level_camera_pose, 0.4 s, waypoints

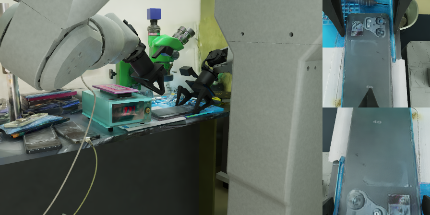R 87 255 995, -56 70 -44, -59 4 81, 89. L 1 185 929, 51 79 35, 57 -1 -82, 0. Camera 273, 0 25 97, 100 0 0
R522564499444570456441504581089 L500546482551579535557499418000

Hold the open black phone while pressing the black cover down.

R523564500444570456441504581081 L508554488551579535557499418000
